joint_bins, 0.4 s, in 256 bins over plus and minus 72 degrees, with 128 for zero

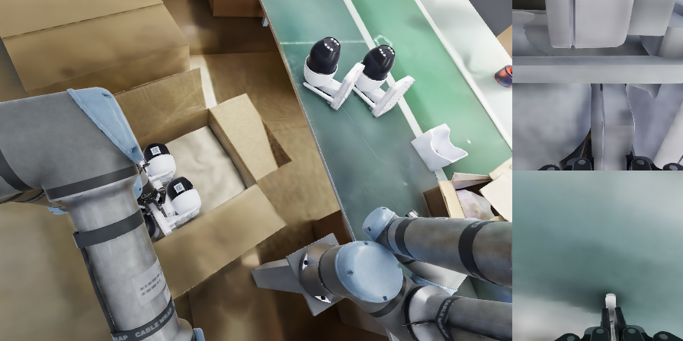R joints -153 -87 -165 5 83 -165, -15 -610 20, 7 -40 -92, 98 18 -1, 8. L joints -92 -153 -106 -39 83 -9, 408 97 -296, -48 -11 -87, 17 -99 3, 25. Camera 133 44 736, 26 -33 -91, -41 -89 21

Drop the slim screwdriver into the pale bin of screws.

141 186 139 61 123 143 0 128 139 124 121 128 128 0
